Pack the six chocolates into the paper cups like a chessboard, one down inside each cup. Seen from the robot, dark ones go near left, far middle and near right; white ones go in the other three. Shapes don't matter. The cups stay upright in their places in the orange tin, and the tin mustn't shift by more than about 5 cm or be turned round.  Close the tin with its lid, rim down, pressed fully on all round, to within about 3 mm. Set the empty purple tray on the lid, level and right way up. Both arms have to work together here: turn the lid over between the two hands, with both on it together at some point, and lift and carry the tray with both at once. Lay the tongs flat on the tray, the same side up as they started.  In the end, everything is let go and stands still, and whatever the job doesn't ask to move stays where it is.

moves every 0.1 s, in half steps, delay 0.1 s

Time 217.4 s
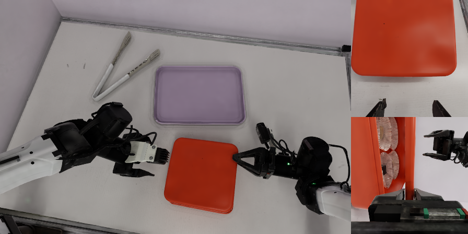C569 R539668283404518521483402504013 L485666278566574486480499402050

R507508495504498503490 L528564512
R509508495 L527560508
R508508497502500502490 L523550507
R508508497 L519540508
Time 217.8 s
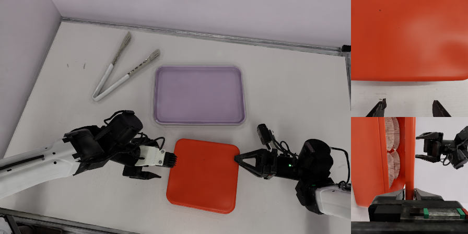C569 R540669282403515521485401502013 L489675278565575487481499402050

R504508497 L511526509
R504508499 L507518509
R502506500 L503516506
R502506500 L501516504
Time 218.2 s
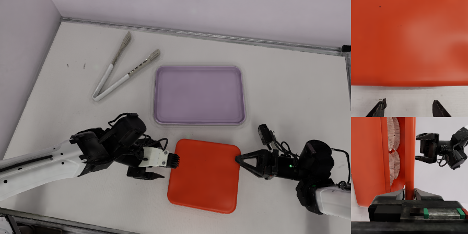C569 R540670282403515521485401500013 L491677278566574488481501402050

R502506500 L501518504
R502506500 L498518502
R502506500 L498516502
R502506500 L500510502
